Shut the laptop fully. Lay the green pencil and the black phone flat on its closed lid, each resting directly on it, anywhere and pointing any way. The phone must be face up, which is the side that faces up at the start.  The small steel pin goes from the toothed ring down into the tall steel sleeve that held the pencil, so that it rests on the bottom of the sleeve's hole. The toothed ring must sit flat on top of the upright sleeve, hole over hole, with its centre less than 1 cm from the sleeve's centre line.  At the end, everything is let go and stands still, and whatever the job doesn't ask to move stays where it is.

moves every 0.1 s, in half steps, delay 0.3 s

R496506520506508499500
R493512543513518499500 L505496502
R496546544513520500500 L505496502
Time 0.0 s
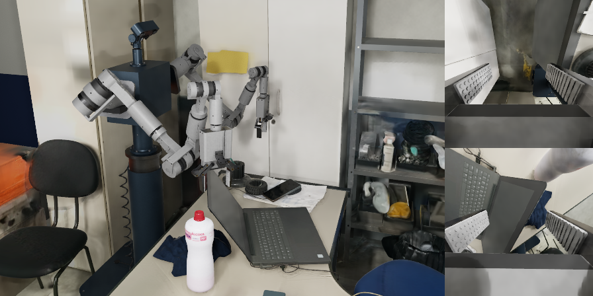C520 R493657584499600498411498455083e468637613 L546683796499600502465502406082e514662812

R499578540513520500500e490534579
R502578528509512500500e488532569
R510566517506506499500
R519528509
R528494507
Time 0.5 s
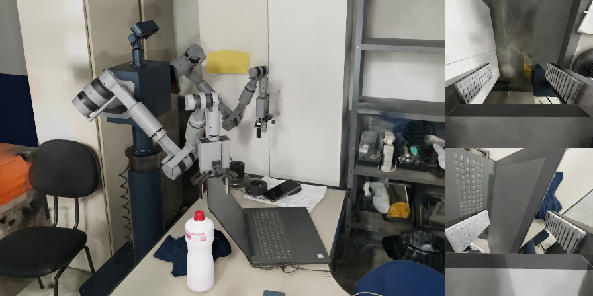C520 R492668591499600507405502468082e468641622 L546683796499600502465502406082e514662812

R536480506
R538478507e513478490
R561468507500498496500e522464490
R579460503499498494500
R599460509500494491500
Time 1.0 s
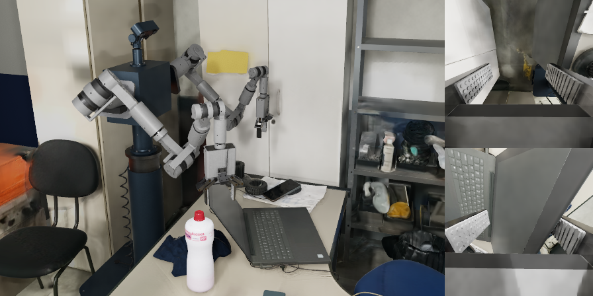C520 R497672592499600509404502472082e469640627 L546683796499600502465502406082e514662812

R611462513501494488500
R616470513500494487500
R617478515501494484500e522446494
R617490515501490482500e515460489
R616502513501490482500
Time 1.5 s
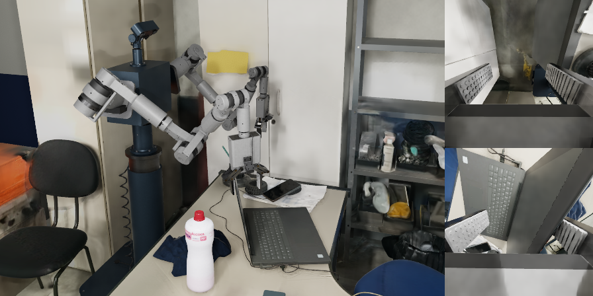C520 R521663593506599508405508469083e476627626 L546683796499600502465502406082e514662812

R615516515500490480500
R613526516499488478500
R602540517499488478500
R600552516498486477500
R590570518497484475500
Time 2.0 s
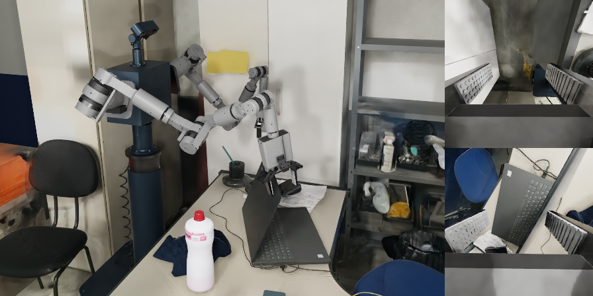C520 R552664595522597509411524461083e480617625 L546683796499600502465502406082e514662812

R581580518496484473500
R566594518495484474500e473566499
R553602520494484472500e467576500
R534608517492484473500
R522606519492484473500
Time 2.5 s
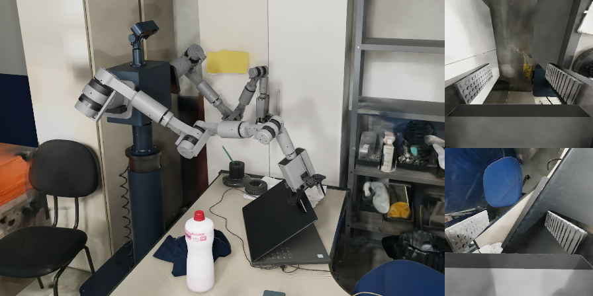C520 R577679597545589510426543448083e477623624 L546683796499600502465502406082e514662812

R510582517493488479500
R501560513496492486500
R501544513498494492500
R500534509499498494500
R500508509e489516494
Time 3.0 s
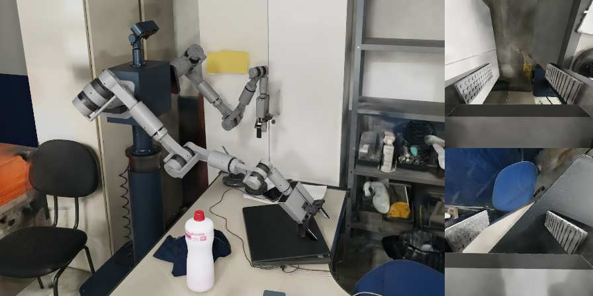C520 R585703599563577511446553435083e468641625 L546683796499600502465502406082e514662812

R500490509e492508493
R501492506
R503496505
R503500507
R503500507
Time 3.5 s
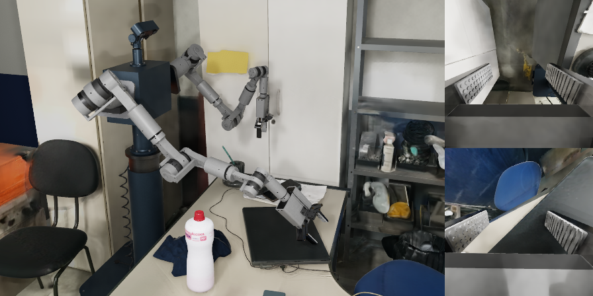C520 R585706600566574511450555433083e465645624 L546683796499600502465502406082e514662812

R502498508
R501500506
hold
hold
hold
R500480500
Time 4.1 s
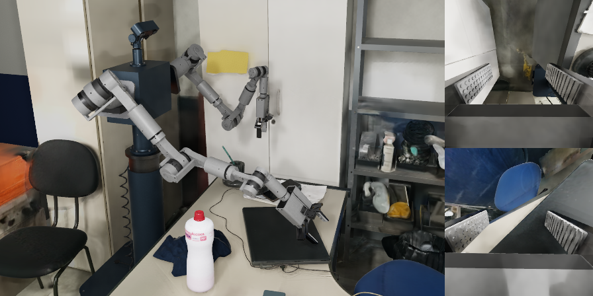C520 R585706600567574511450555433083e465645625 L546683796499600502465502406082e514662812

R501458502
R489462543488486503500
R479474583479474503500
R474486611475466503500e473532541
R469494620471462504500e470532531
R468496618470464503500
R468496622470462503500
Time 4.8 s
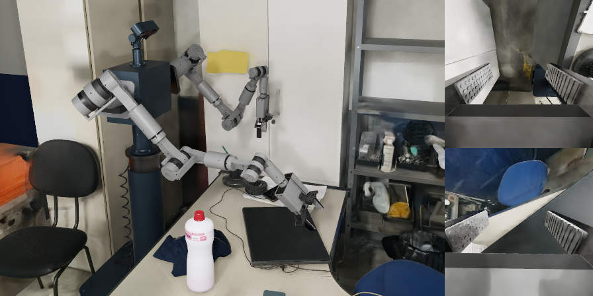C520 R582698612563576512459547422083e463647631 L546683796499600502465502406082e514662812

R467496625471462504500e482514519
R470494622473464504500e489508505
R468496618470462503500
R469494620470462503500
R468494627471462504500e511482519
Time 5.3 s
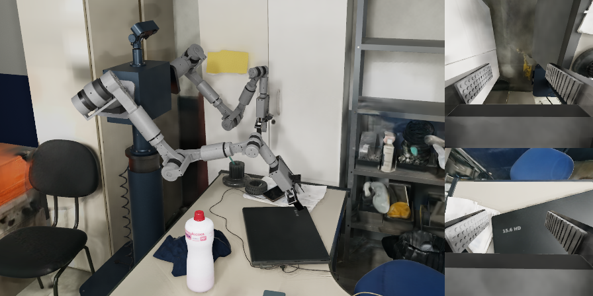C520 R573698645556582512489521403083e458652640 L546683796499600502465502406082e514662812

R470492626471462504500e519474513
R470492622470460503500
R470492622470462503500
R472496612475466503500e525454535
R477498599478470504500e534444517
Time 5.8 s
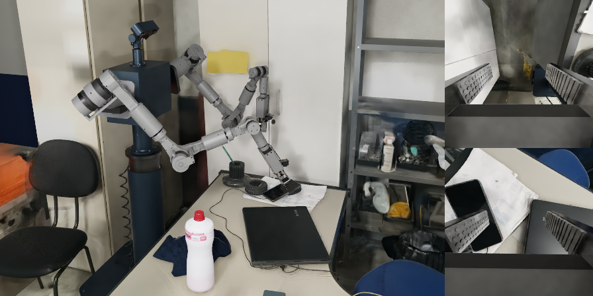C520 R565697676549587507523494403083e460648645 L546683796499600502465502406082e514662812

R496518548485482500500
R512534512495494498500
R506526499e508490490
R500506500e510490489
R503498497
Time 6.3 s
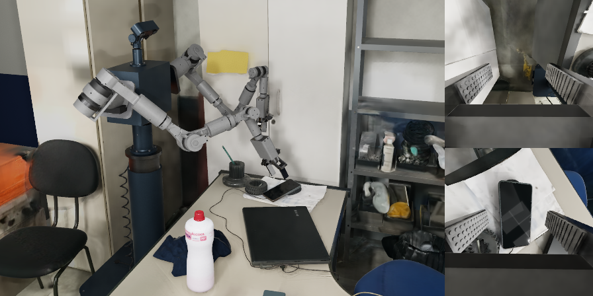C520 R561698699547588502546478414083e465638653 L546683796499600502465502406082e514662812

hold
hold
R503514501506496504500
R508530503511494506500
R510532498509498505500
R505528497506498504500e513488476
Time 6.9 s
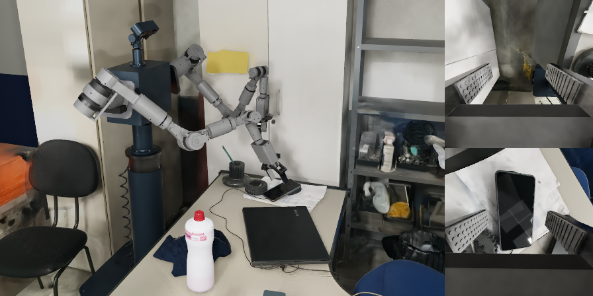C520 R561702699546589503547479414083e466637651 L546683796499600502465502406082e514662812

R504522500e515484475
R509518491
R506516495
R506512495
R506508493e509488487
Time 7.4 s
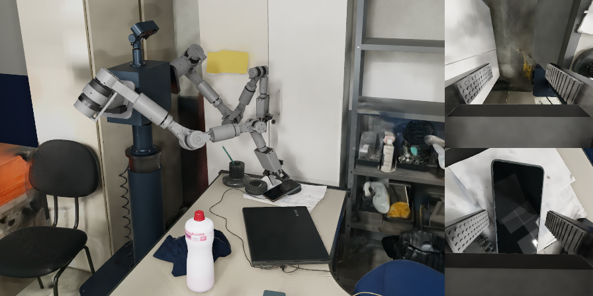C520 R563709699543590510550486414083e468636647 L546683796499600502465502406082e514662812

R506508493e510486484
R508510490500500500500
R505512497503500503500
R502508499509498505500
R500504500514496507500
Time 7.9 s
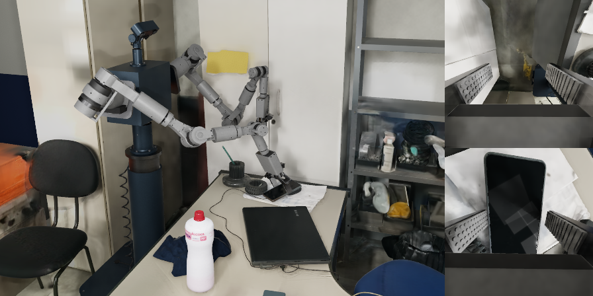C520 R564712697543590510550486414083e470633646 L546683796499600502465502406082e514662812

R499502498516496510500e512484479
R499502498514496511500e515476484
R502500495507498506487
R502498499503500501487
R500500500500500500490
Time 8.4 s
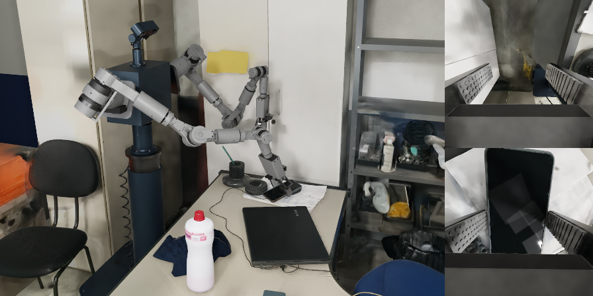C520 R564714698536591521553499415083e471632644 L546683796499600502465502406082e514662812

R500500500500500500492
R500500500500500500492
R500502500500500500492
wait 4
R500476500500500500460
R500454500
R495454465499508503490
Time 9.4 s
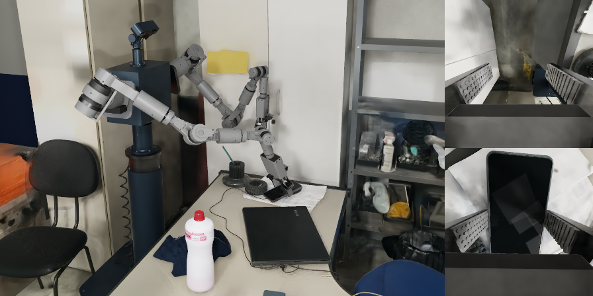C520 R565713698535591523553501415079e472630642 L546683796499600502465502406082e514662812

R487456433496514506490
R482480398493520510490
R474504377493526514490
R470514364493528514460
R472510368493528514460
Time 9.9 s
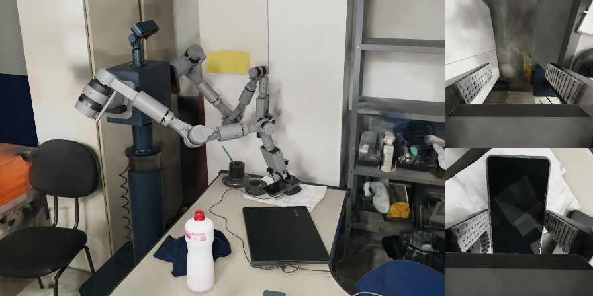C520 R562703688533592519547502412073e473630634 L546683796499600502465502406082e514662812

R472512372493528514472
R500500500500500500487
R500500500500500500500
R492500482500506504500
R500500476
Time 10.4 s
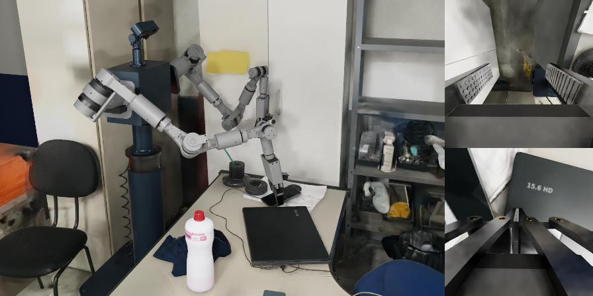C520 R555706658524597507526501403000e471633619 L546683796499600502465502406082e514662812

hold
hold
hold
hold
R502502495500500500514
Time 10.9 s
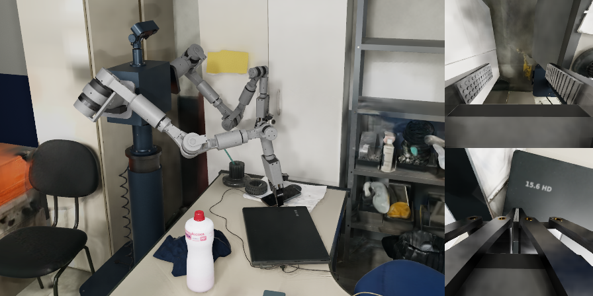C520 R555706657523597507525501403000e471633618 L546683796499600502465502406082e514662812

R503504488500500500509
R504506476499500498524
R505508467499500498516
R505508463500502500531
R508510459498502501523
R507510457498500501534
R506510460500500500523
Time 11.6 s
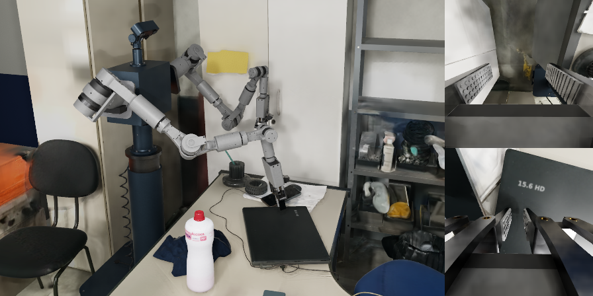C520 R556707653524597507525501403024e470633616 L546683796499600502465502406082e514662812

R506508464500500500529
R505510467500500500518
R505512478500502500516
R501514484498502501509
R499516494500500500506
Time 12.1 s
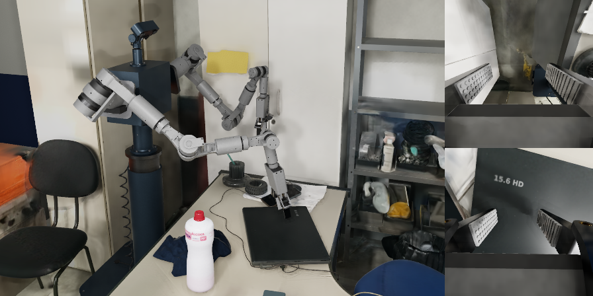C520 R558709643524597506525500403067e469633612 L546683796499600502465502406082e514662812

R501518497
R499520498
R498518501
R498512501
R500504500
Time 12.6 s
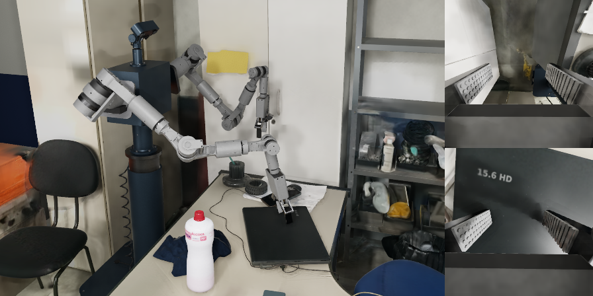C520 R558713639524597506524500403078e469633611 L546683796499600502465502406082e514662812

hold
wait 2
R500482500
R500460500
R499454540498494496500
R499454580496490491500
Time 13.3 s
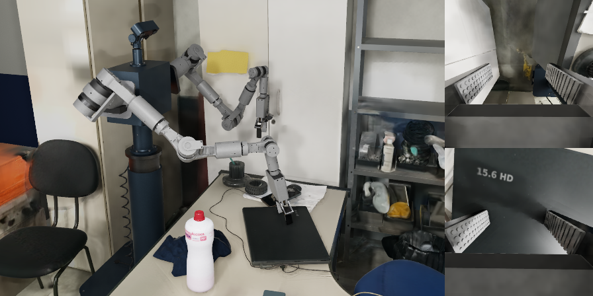C520 R558714640524597507524500403082e469634612 L546683796499600502465502406082e514662812

R496460612498486490500
R497466623498484490500
R495470623497484488500e505508568
R495468628497482488500e504504575
R493476620498486492500
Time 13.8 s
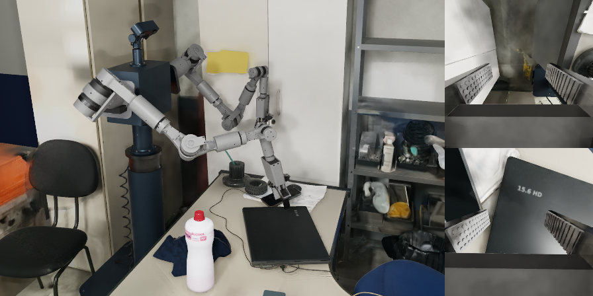C520 R557705656528596506531497405082e470634617 L546683796499600502465502406082e514662812

R497482603497488493500
R503510560497492495500
R508534523
R503528503
R500508500
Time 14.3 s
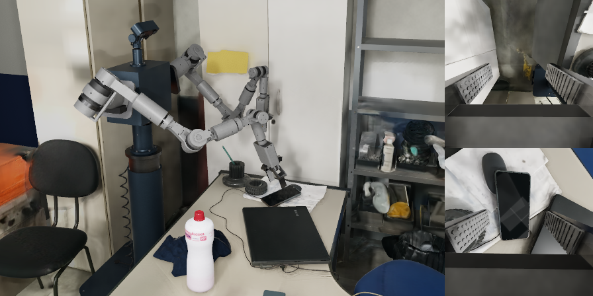C520 R557699686536593508543491410082e471633633 L546683796499600502465502406082e514662812

R498500501
hold
hold
hold
hold
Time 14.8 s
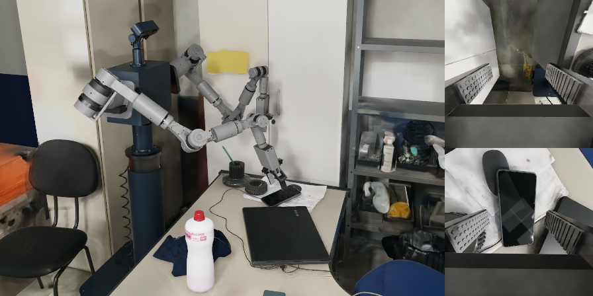C520 R558703686536593507543490410082e471634635 L546683796499600502465502406082e514662812

R505516502502498499500
R512530503504496498500
R509536500
R505530502502498499500
R503526503
R504524500e505492497
R504518498e507486497
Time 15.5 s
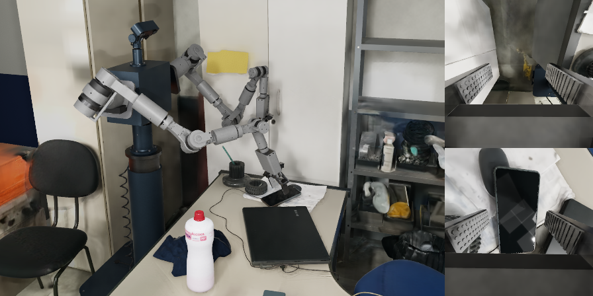C520 R560708687538592510545491411082e470635636 L546683796499600502465502406082e514662812

R505514496
R506510493
R505508491
R506510495503500501500
R504514498503498503500
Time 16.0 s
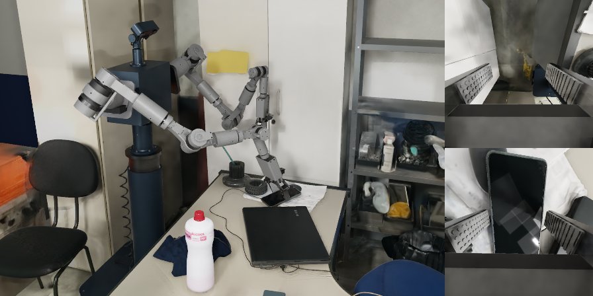C520 R561714687537592510545492411082e470634636 L546683796499600502465502406082e514662812

R502510499509498505500
R501506502514498507500e507488486
R498506501515496509500e509484487
R500504496515496509500
R502500499509500505489
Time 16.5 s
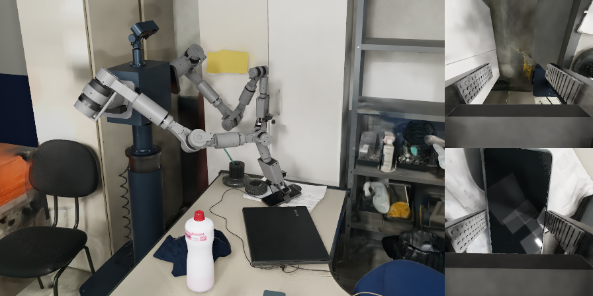C520 R561716687535592516547498412082e471634636 L546683796499600502465502406082e514662812

R502500499501500502489
R500502500500500500491
R500500500500500500492
R500500500500500500492
R500498500500500500492
